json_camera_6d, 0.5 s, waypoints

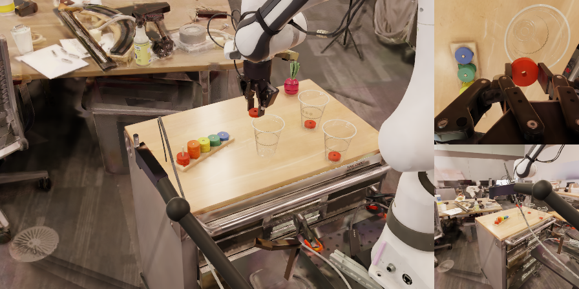R 108 -96 1410, 1 80 60, 69 43 -58, 36. Camera 913, 0 -80 -59
{"arm": {"position": [0.108, -0.096, 1.410], "rotation": [0.723, -0.420, 0.548, 0.691, 0.431, -0.580], "gripper": 0.036}}

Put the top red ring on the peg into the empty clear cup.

{"arm": {"position": [0.142, -0.098, 1.408], "rotation": [0.698, -0.423, 0.578, 0.716, 0.413, -0.563], "gripper": 0.026}}
